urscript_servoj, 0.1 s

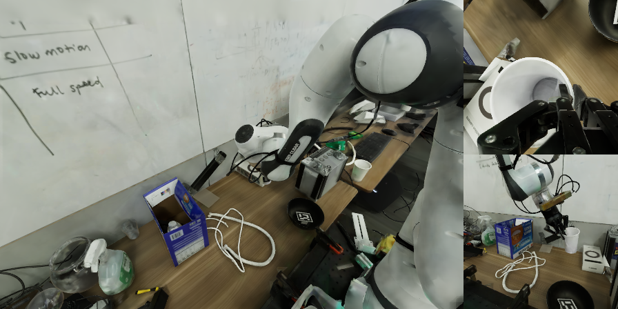R joints 14 16 -20 -135 -51 147 -6, 503 -128 240, 5 -52 -85, -71 59 -39, 7. Camera 109 394 836, 63 -49 -60, -63 -77 -3
servoj([0.2454, 0.2739, -0.3477, -2.3644, -0.8887, 2.5660, -0.1118])
rq_move(233)

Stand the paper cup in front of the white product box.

servoj([0.1834, 0.4772, -0.3471, -2.2270, -0.8168, 2.6076, -0.0925])
